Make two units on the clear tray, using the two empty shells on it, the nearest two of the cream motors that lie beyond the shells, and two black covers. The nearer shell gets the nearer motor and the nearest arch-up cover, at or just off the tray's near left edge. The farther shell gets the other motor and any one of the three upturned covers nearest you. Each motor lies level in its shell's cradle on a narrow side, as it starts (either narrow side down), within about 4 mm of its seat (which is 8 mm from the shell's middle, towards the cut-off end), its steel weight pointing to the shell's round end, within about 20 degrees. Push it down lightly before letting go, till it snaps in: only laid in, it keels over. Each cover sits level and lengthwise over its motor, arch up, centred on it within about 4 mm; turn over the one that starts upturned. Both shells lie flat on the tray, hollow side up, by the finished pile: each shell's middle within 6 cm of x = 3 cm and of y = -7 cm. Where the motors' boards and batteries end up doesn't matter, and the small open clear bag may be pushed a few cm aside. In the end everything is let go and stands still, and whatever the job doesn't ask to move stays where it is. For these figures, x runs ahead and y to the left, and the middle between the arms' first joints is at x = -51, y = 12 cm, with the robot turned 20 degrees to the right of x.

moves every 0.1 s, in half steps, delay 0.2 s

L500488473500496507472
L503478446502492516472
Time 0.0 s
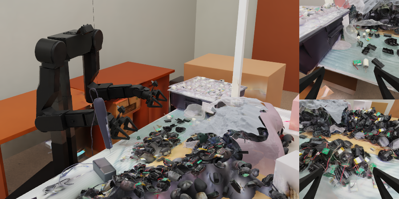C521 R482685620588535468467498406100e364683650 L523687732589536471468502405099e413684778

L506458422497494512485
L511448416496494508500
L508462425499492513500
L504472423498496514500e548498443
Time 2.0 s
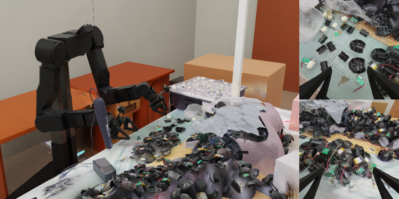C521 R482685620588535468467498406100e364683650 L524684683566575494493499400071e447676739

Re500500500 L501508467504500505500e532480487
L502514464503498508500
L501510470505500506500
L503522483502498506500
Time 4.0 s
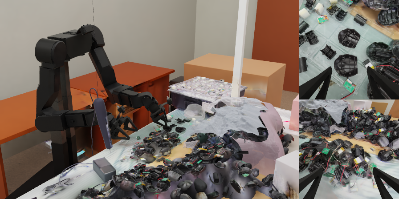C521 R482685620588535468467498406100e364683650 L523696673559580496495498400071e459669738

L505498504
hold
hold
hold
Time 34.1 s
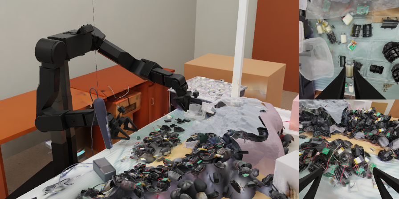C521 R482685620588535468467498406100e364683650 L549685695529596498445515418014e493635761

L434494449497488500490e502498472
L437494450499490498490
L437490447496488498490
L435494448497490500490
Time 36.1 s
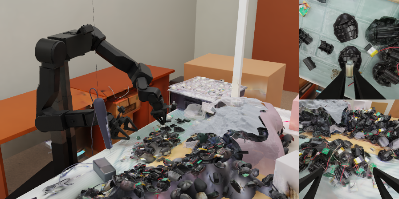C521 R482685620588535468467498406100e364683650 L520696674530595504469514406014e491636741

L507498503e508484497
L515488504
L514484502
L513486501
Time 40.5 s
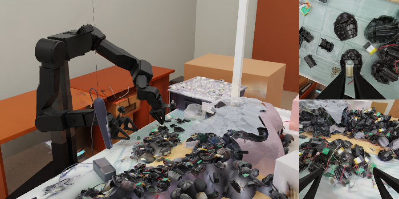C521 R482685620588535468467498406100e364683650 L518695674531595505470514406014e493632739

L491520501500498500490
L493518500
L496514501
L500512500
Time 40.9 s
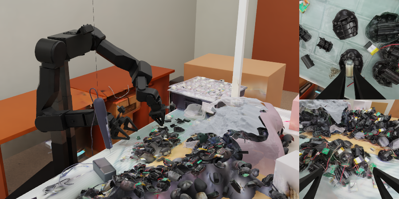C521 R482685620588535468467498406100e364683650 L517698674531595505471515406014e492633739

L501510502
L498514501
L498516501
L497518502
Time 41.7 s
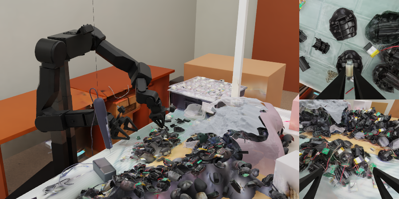C521 R482685620588535468467498406100e364683650 L518700674532595504471514405014e491635739

hold
L502498499
L502494499
L502492499
L503490498
L503490498
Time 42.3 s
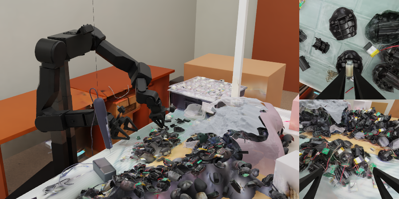C521 R482685620588535468467498406100e364683650 L518700674531595505471514405014e491635738

L503488498
L503488498
L505490496
L506490498
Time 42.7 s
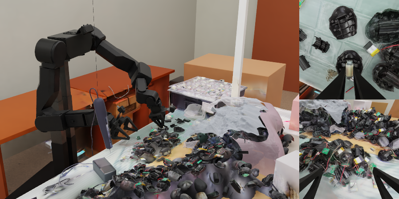C521 R482685620588535468467498406100e364683650 L517700674531595505471515405014e491635738

L506490498
L506490498
L506490498
L503494498
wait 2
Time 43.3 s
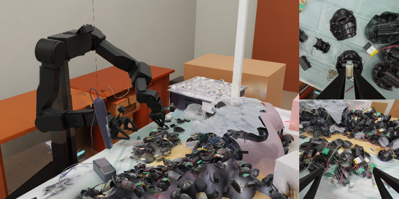C521 R482685620588535468467498406100e364683650 L518699673531595505471514405014e491634738

hold
L507500503
L514500505
L512500506
L516502508
L520504510
L517508513
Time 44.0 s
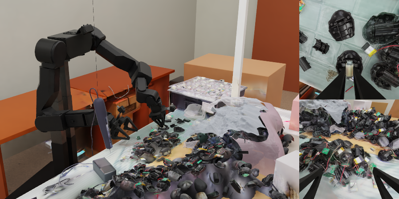C521 R482685620588535468467498406100e364683650 L518699673532595504469514406014e491634738

L514510512
L508514511
L505518511
L504518509
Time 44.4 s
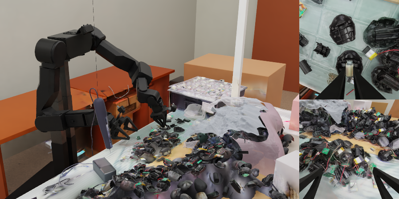C521 R482685620588535468467498406100e364683650 L520699673533594504470514406014e491634738

L500520510
L497524510
L496526508
L496520508
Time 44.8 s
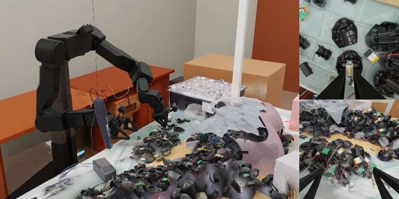C521 R482685620588535468467498406100e364683650 L522700673534594504470514406014e491634738

L495516506
L494512505
L494512505
L494512505
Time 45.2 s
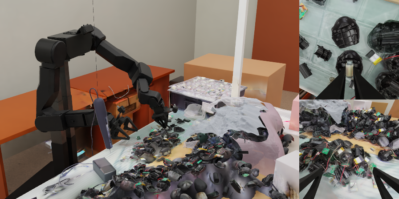C521 R482685620588535468467498406100e364683650 L522701674534594504471515406014e491635739

L494514505
L495512504
L494512505
L500500500500500500490
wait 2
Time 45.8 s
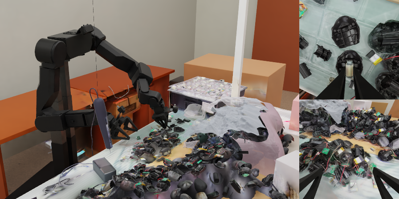C521 R482685620588535468467498406100e364683650 L522701674533594504471514405014e491635739

hold
L500500500500500500514
L500500500500500500509
L500500500500500500506
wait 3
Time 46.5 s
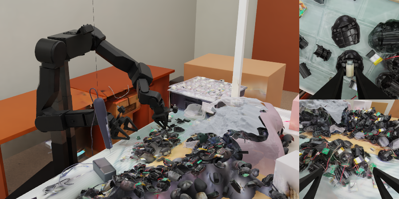C521 R482685620588535468467498406100e364683650 L522701674533594504471514405023e491635739

L508480494
L516462488
L540434494498504497500
L565408498494506492500
L579420517491506491500
L580446536491506494500
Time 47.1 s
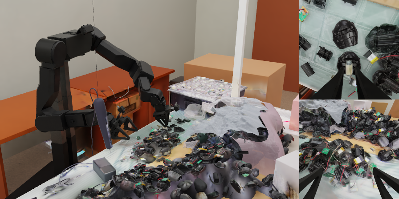C521 R482685620588535468467498406100e364683650 L526693672532595502468513406023e493631740

L574462545492506496500
L573472543491506494500
L578474540491506494500
L582476545493504493500
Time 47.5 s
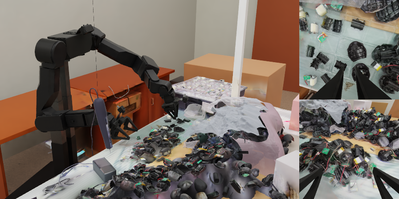C521 R482685620588535468467498406100e364683650 L538687678533594494461508408023e497626748

L560478536495498494500
L558482537495498496500
L567484531492506496500
L585482550494502495500
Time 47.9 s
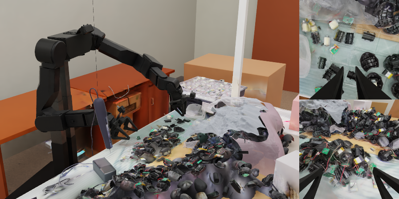C521 R482685620588535468467498406100e364683650 L548687682534593488456504410023e498624755

L567482548498496494500
L564490545496496495500e502496516
L564498530492506496500e501500509
L570506543494500495500
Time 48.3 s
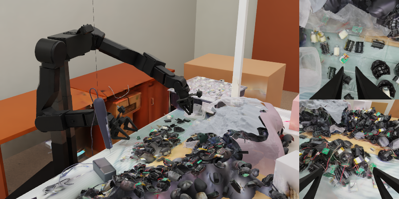C521 R482685620588535468467498406100e364683650 L559686688535592482451501413023e498623758

L551508540
L527514520
L511520502
L503522490
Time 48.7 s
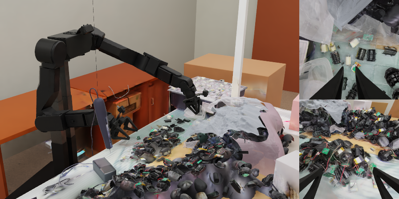C521 R482685620588535468467498406100e364683650 L568689695537591480451501413023e498623758

L497524490
L498520497
L499514498
L500510497
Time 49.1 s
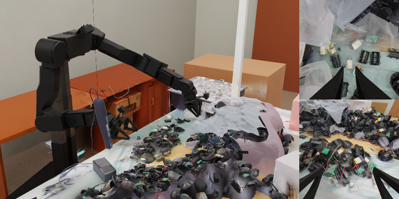C521 R482685620588535468467498406100e364683650 L569693694537591480451501413023e498624755

L500512493
L497514492
L498512494
L496510495
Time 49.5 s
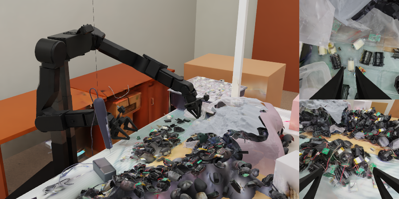C521 R482685620588535468467498406100e364683650 L569696695538590480452501412023e498625755

L499504496
L498500494
L500498493
L500498493
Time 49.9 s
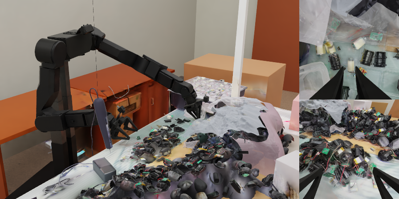C521 R482685620588535468467498406100e364683650 L569697695537591480452500412023e497626754

L500498493
L499498491
L498496494
L500498497
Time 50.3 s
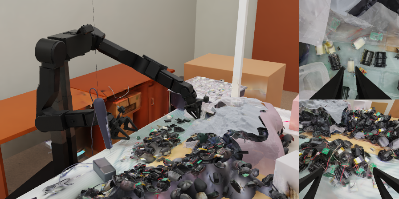C521 R482685620588535468467498406100e364683650 L569697694537591480452500413023e497626754

hold
hold
L502504499498502501500
L502510499
L504514502
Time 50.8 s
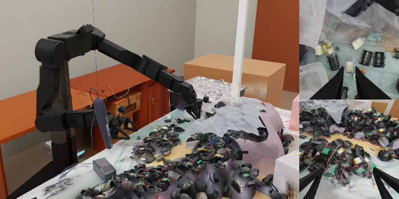C521 R482685620588535468467498406100e364683650 L568698694537590479450500413023e497626753

L501514502
L500516503
L500516503
L497516502
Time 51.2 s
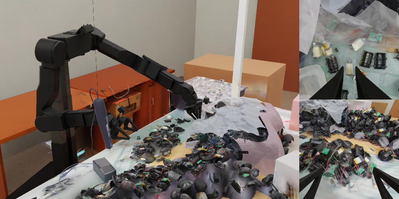C521 R482685620588535468467498406100e364683650 L569699694537590478450500413023e497626751

L497510502
L497506500
L498504501
L498504501
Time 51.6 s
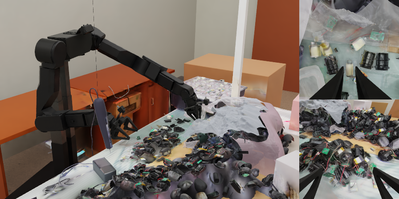C521 R482685620588535468467498406100e364683650 L569701694537590479450500413023e497627751

L498504501
L498504501
L498504501
hold
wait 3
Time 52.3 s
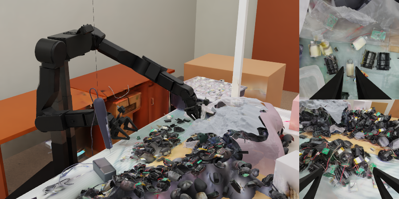C521 R482685620588535468467498406100e364683650 L569701694537591479450499413023e497627750

hold
L500502500
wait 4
L500502500500500500484
L500502500500500500484
L500502500500500500493
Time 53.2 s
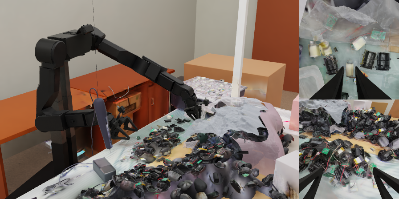C521 R482685620588535468467498406100e364683650 L569702694537591479451499413014e497627750

L500502500500500500493
L500502500500500500493
L500500500
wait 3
L503484498
L509464496
L504434485499494498490
L498410477498490497490
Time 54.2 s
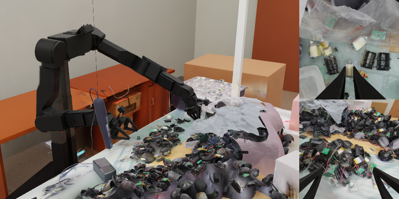C521 R482685620588535468467498406100e364683650 L568702694535591479451499413014e497626751

L484404460495488494490
L471418459494482492490
L462446458495488494490
L458462459496488495490
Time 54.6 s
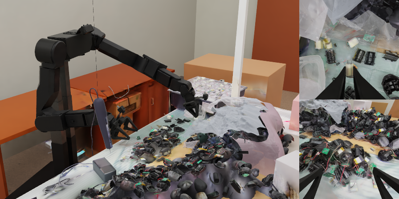C521 R482685620588535468467498406100e364683650 L564689689538591485465499406014e497625752

L448478461499482498490
L443486452497488500490
L438488438496492498490e484526464
L441488449498484497490e482526458
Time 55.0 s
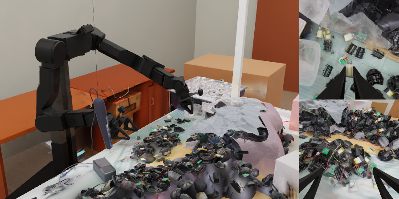C521 R482685620588535468467498406100e364683650 L555685684540591491478499402014e496627750

L443496452496484501490
L445502451497486500490
L452504458499484498490
L453510462499488498490
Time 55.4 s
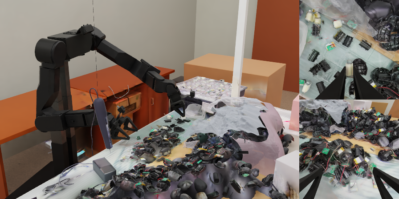C521 R482685620588535468467498406100e364683650 L544685676541591496493499400014e493632742

L471508477499492498490
L493514493
L508518504
L507524507
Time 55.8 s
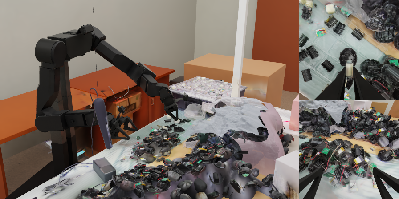C521 R482685620588535468467498406100e364683650 L537688670541591498499498400014e490635735

L504522505
L503512500
L506506501
L504506499
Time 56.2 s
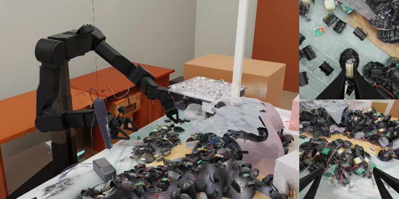C521 R482685620588535468467498406100e364683650 L537693671541591499500499400014e488637735

L503510500
L501508502
L502504503
L506502501
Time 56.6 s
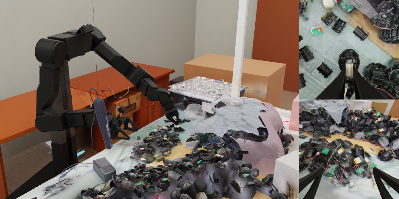C521 R482685620588535468467498406100e364683650 L537695671541591499500499400014e488638734

L506500501
hold
L503496500
L503496500
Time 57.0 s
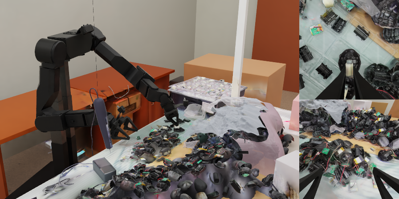C521 R482685620588535468467498406100e364683650 L537696671541591499500499400014e487639734

L504496499
L503496500
L503496500
L503496500
L503496500
L503496500
L503496500
L504498502
hold
L501506502
L501512502501502502490
L500516500
L500516503
L494516499
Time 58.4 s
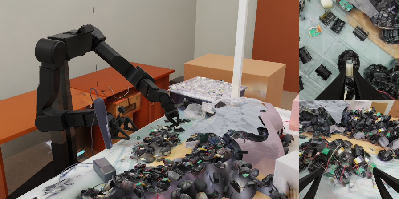C521 R482685620588535468467498406100e364683650 L539696671542591498499499400014e487639734

L492516496
L490520497
L492520499
L492520499
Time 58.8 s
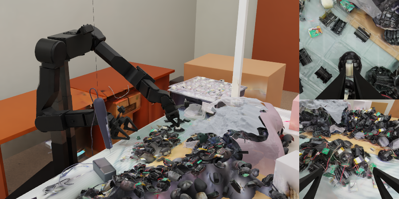C521 R482685620588535468467498406100e364683650 L539698671542591498499499400014e487640734

L490520497
L490522497
L489524498
L488522501
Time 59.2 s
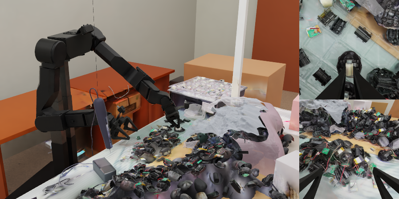C521 R482685620588535468467498406100e364683650 L540699671543590498499499400014e486640733

L487520502
L489512498
L489514498
L489514498
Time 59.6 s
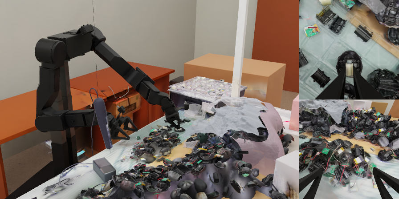C521 R482685620588535468467498406100e364683650 L539700671543590498499499400014e486641733

L489514498
L490512500
L500500500500500500490
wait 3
L500500500500500500514
L500500500500500500509
L500500500500500500506
hold
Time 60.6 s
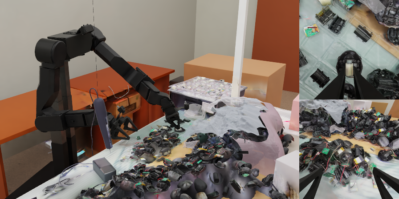C521 R482685620588535468467498406100e364683650 L539701671542591498499499400023e486641733

L503496500
L503496500
L511478495
L519460489
L521438492500508497529
L524422495499516496529
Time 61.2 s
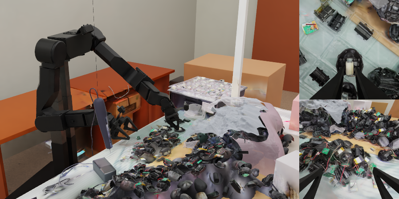C521 R482685620588535468467498406100e364683650 L539700671540591499499499400022e487639734

L514440517500528493517
L507466544502534496500
L499480553502538496500
L493482545500538497500
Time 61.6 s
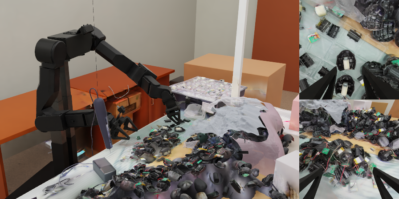C521 R482685620588535468467498406100e364683650 L539691672539592492481499402050e491635741

L482486540502540499500
L480492541503538500500
L481494546503538500500
L484496546501536502500
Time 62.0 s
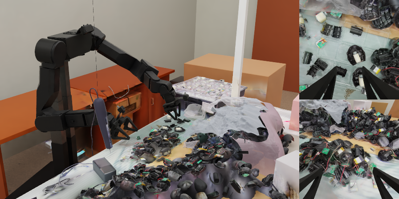C521 R482685620588535468467498406100e364683650 L537688679535592482454500411050e494633757

L483498549501536502500
L485498551503536500500
L483500552503536500500e493492569
L486498549503536500500e492490565
